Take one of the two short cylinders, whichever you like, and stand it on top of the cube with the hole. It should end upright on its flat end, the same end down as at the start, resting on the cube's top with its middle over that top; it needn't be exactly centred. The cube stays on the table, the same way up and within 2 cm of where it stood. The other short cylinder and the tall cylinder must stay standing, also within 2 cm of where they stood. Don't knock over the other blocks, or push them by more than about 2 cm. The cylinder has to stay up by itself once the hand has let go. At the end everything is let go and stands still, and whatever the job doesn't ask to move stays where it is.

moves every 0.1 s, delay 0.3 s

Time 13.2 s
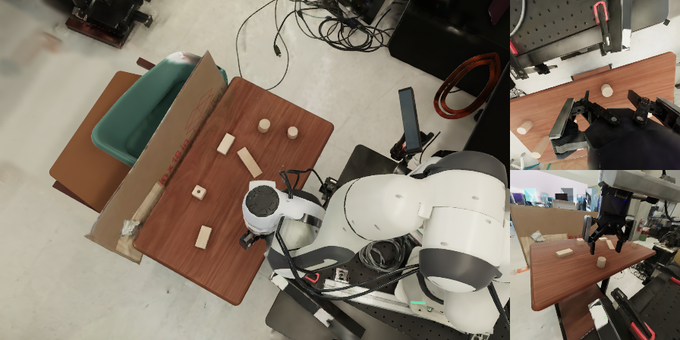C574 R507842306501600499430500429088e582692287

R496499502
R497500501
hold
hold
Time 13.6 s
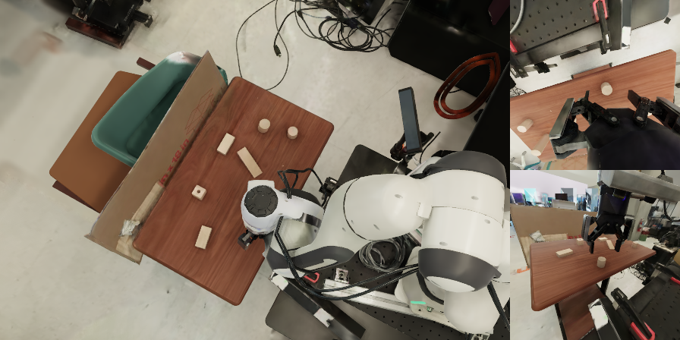C574 R506842307500600500429500429088e582692287

hold
hold
hold
hold
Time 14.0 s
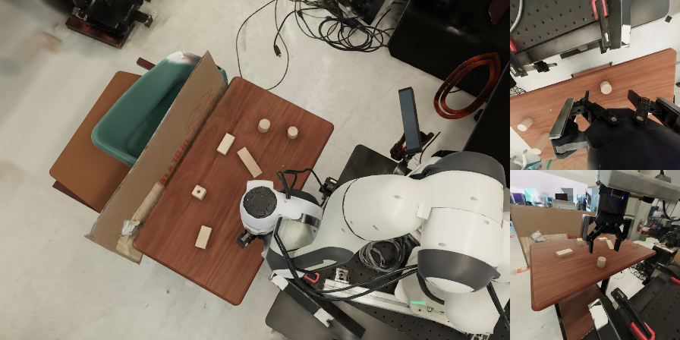C574 R505842307500600500429500429088e581692287

hold
R499510500
R499520500
R499528500
R499532500
R498526500
R497518500
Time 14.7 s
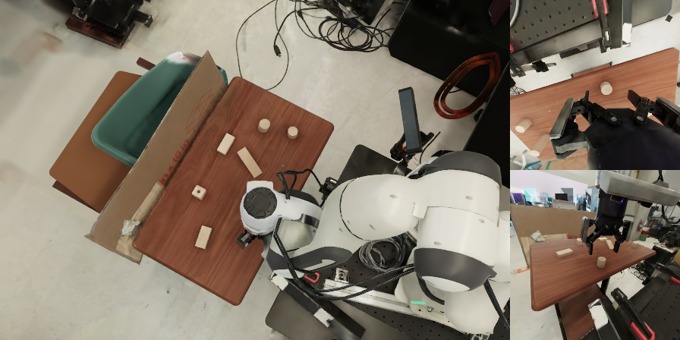C574 R505844307500600501429500429088e580693287

R497509501
R498503501
R499499501500500500460
R499499500500500500460
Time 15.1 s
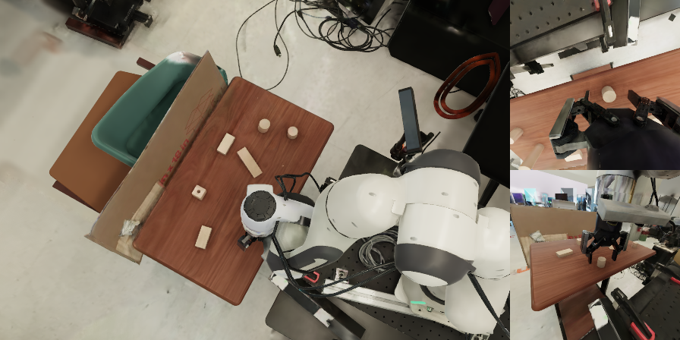C574 R505852307500600500430500429088e574697289

R500499500500500500460
R500499500500500500460
R501499500500500500460
R501499500500500500460
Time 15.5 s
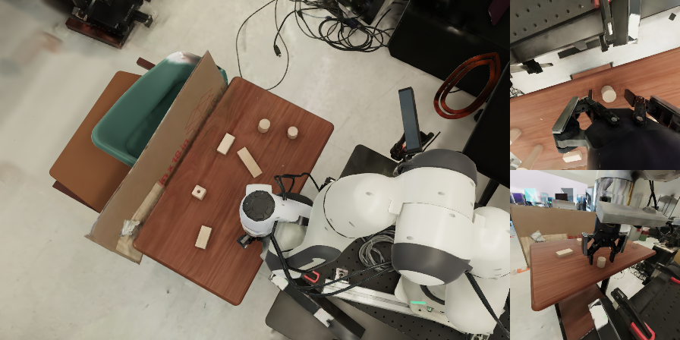C574 R505852307500600500429500429071e573697289

R501499500500500500460
R501499500500500500461
R501499500500500500470
R501499499500500500472
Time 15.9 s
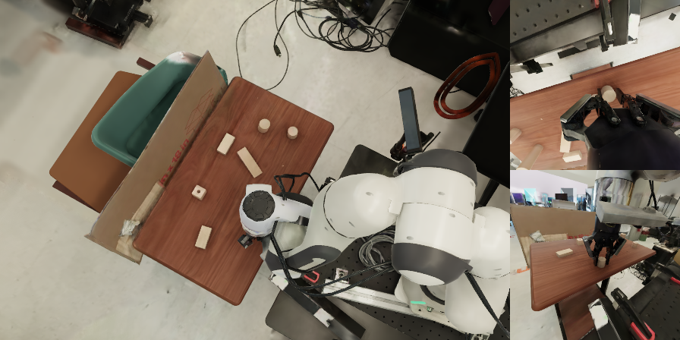C574 R505852307500600500429500429035e573697289

R501499499500500500472
R501499499500500500472
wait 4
R499492501
R498485502
R488474508
R481465513
R464462524
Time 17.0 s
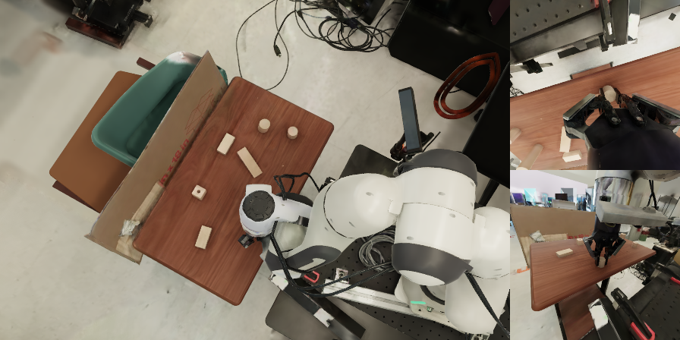C574 R504852307499600500430500429029e574697289

R451463534
R440471541
R434481546497499498490
R431496546497499498490
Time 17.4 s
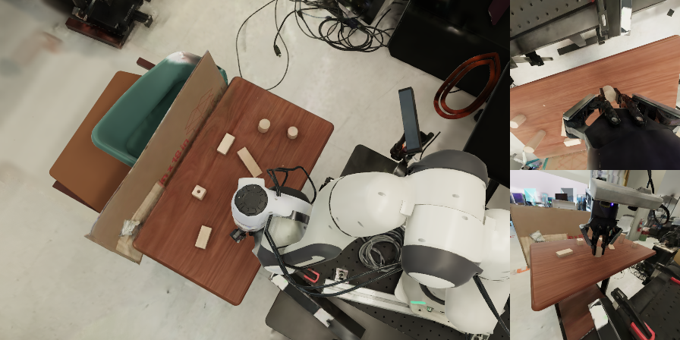C574 R497843311498600502429500430029e576696289

R429508546496499498490
R436520539495499498490
R442527533495498498490
R458530522495498498490
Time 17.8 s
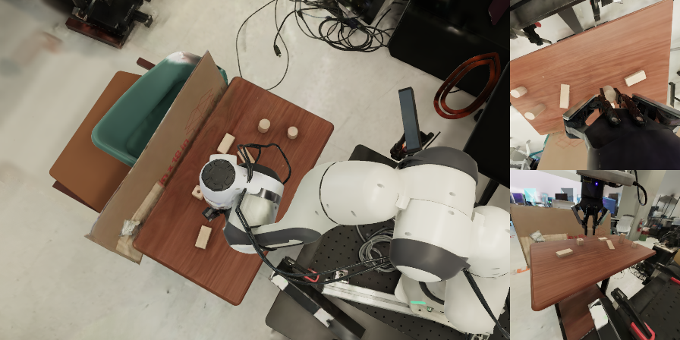C574 R480833323498600504428501430029e572699291

R470529514495498498490
R482522507495499498490
R489514504495499499490
R494507502495499499490
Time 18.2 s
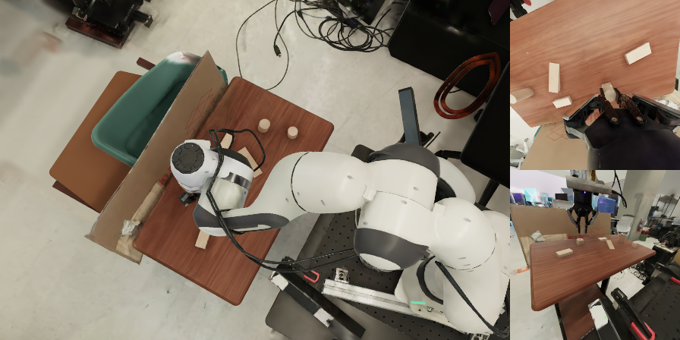C574 R466838332498600504428502430029e562710296

R497504501495499499490
R498503500495499499490
R499504500495499499490
R499504501496499499490
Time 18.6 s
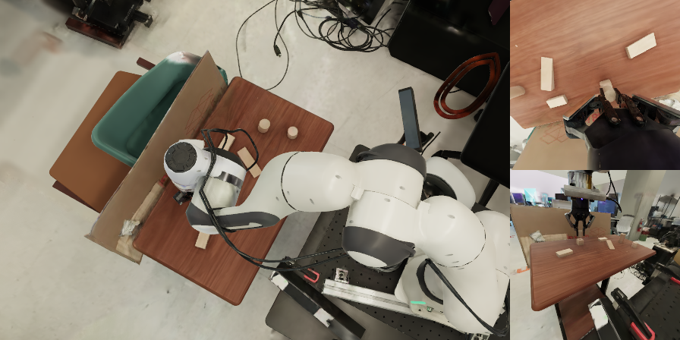C574 R462841334499600504429502430029e558714298

R499504501
R498503499
R498501498
R499500497
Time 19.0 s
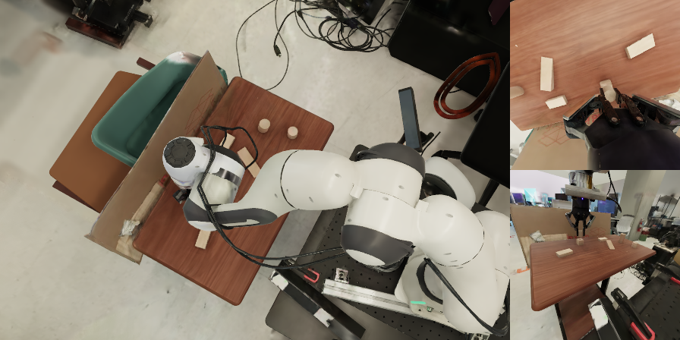C574 R462842334500600501429501430029e558715298

R500499498
hold
hold
R501499501
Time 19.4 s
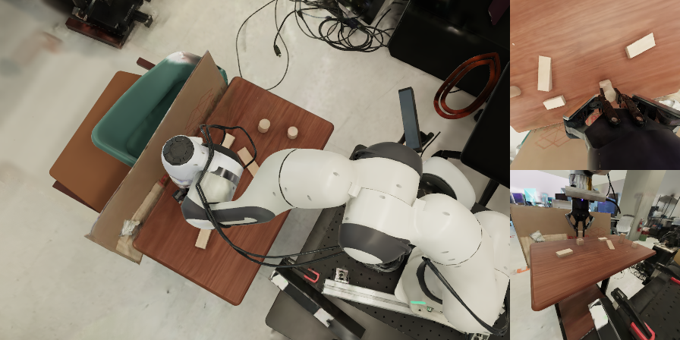C574 R462842334500600500429500429029e557716299

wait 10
R500502499
R499504499
R499505499
R499507500
R499509500
R499512500
R499514500
R498515500
R497516501
R496513502
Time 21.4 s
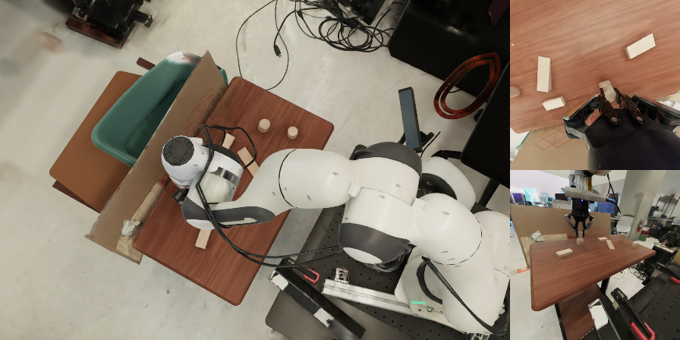C574 R462843334500600499429500429029e557716299

R495511502
R494509502
R494509502
R494509502
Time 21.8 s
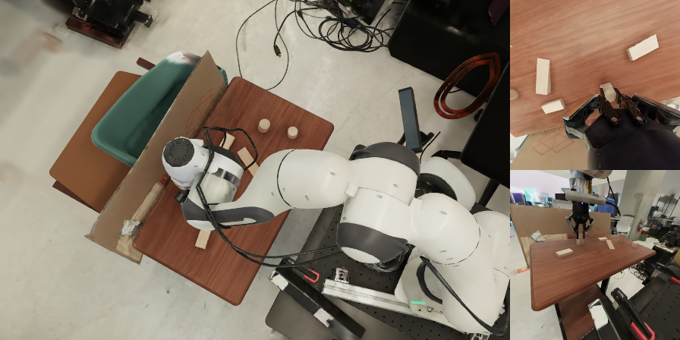C574 R463845333501600499429500429029e556717299

R494509502
R494509502
R500500500500500500490
hold
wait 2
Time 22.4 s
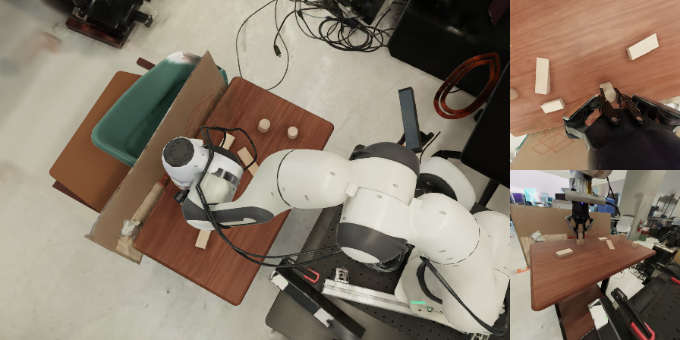C574 R462845333501600499429500429029e556717299

R500499500500500500540
R500499500500500500540
R500498500500500500540
R500497500500500500540
R500491500500500500540
R500485500500500500534
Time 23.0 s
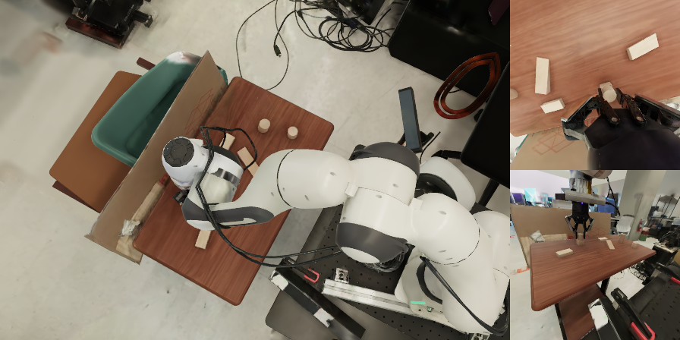C574 R462845333501600499429500429041e556717299

R500471500500500500526
R502459499500500500517
R504448498500500499509
R506443497
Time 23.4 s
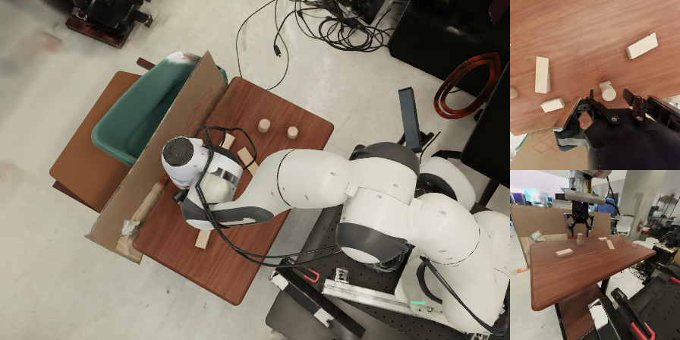C574 R462844334500600499429500429075e557717299

R507448496
R507456496
R507472495
R506484495
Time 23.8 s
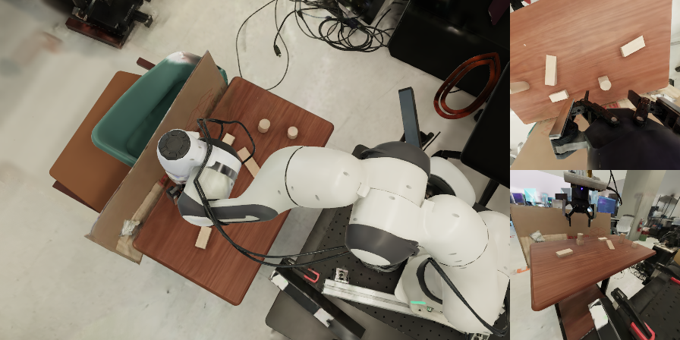C574 R461832334500600500429500429088e560712298

R506493495
R506496495
R505496496
R505496496
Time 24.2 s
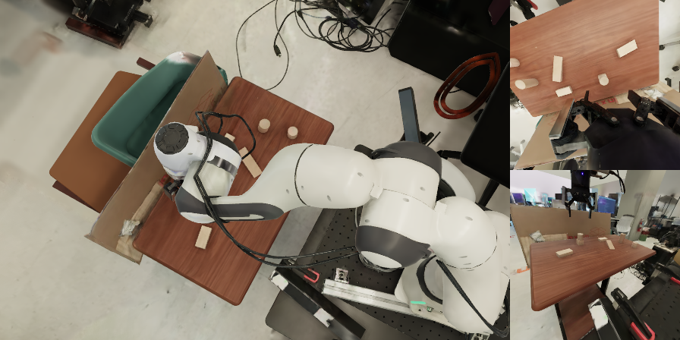C574 R461824335500600500429500429088e563708297

R504496496
R504496497
R503497499
R503498500
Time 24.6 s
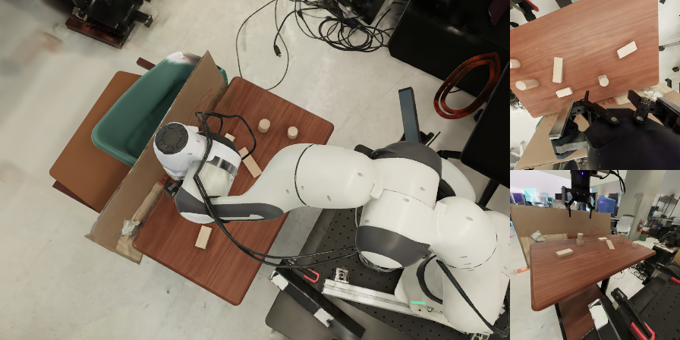C574 R462824334501600500429500429088e563708297

R503500501
R503501501
R502501501
hold
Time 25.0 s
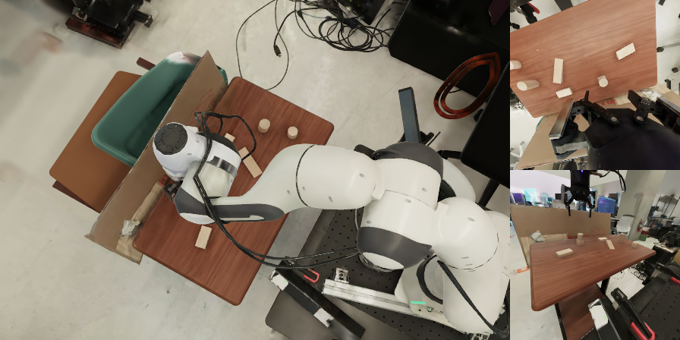C574 R462823333501600499429500429088e563708296

hold
hold
hold
hold
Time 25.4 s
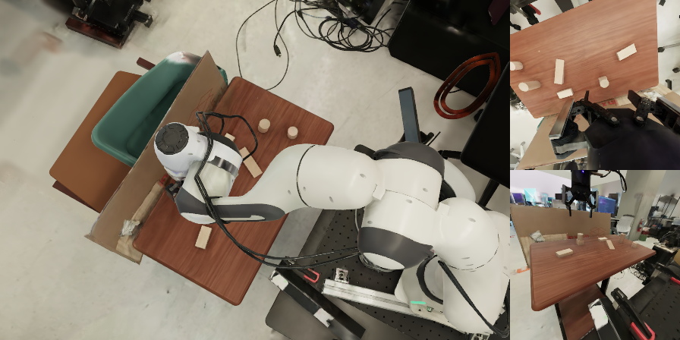C574 R463823333501600499429501430088e564708296

hold
hold
hold
hold
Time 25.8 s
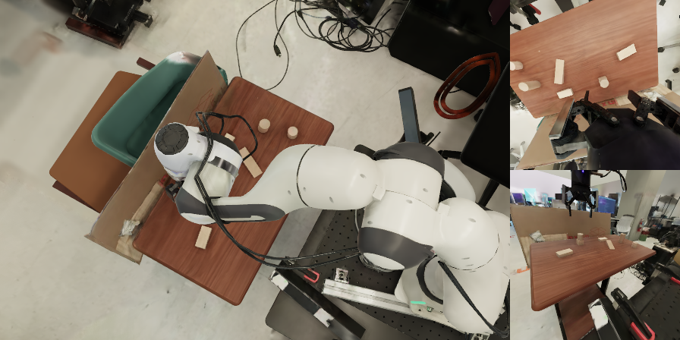C574 R463823333501600499429501429088e564707296

hold
hold
hold
hold
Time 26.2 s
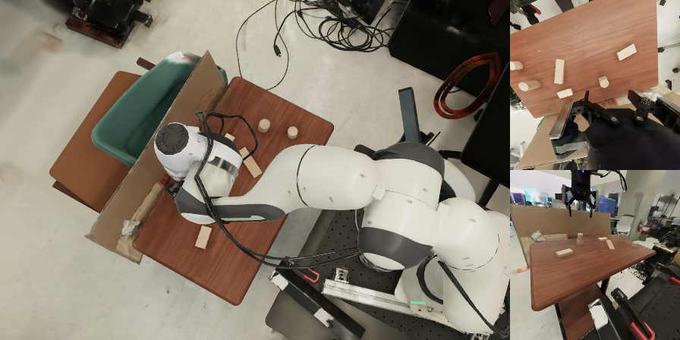C574 R463823333501600499429501429088e564707296

hold
hold
hold
hold
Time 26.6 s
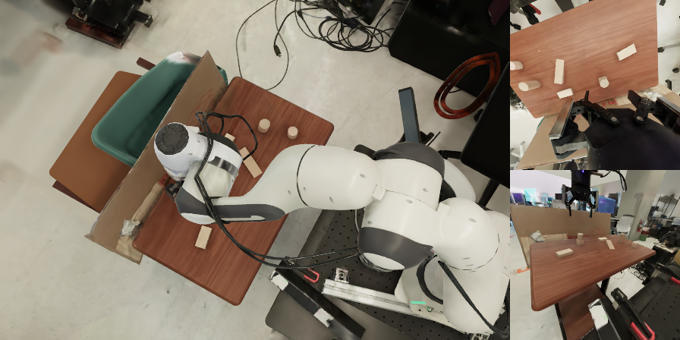C574 R463823333501600499429501429088e564707296

done
